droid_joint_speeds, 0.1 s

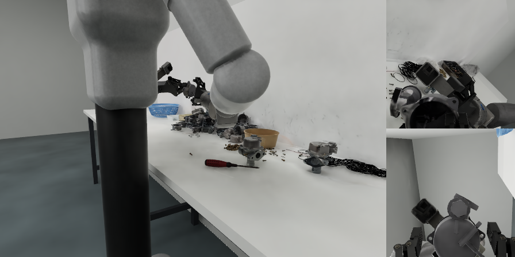R joints 22 22 -66 -84 116 25 26, 324 180 227, 17 97 18, -3 19 -98, 72. L joints 10 90 52 -112 -107 -29 -55, 292 193 246, 57 -82 5, -60 -38 70, 5. Camera -156 -636 259, 49 85 -19, 86 -50 0

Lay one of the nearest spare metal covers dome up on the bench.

[0.00, -0.05, -0.01, -0.01, 0.00, -0.04, -0.06, 0.00, 0.00, 0.00, 0.00, 0.00, 0.00, 0.00, 0.00, 1.00]
